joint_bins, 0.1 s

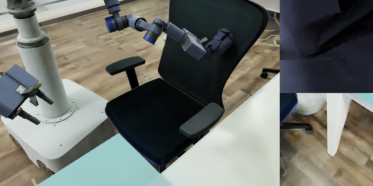R joints -23 23 41 -144 25 58 47, 373 -300 873, 62 33 -71, 48 -88 1, 81. L joints 12 100 -60 -72 44 86 -69, 626 382 846, 61 55 -57, 67 -75 -1, 43. Camera 906 -510 1353, -46 62 -64, 80 60 0

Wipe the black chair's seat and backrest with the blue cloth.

128 128 128 128 128 128 128 254 130 126 130 125 129 127 127 93
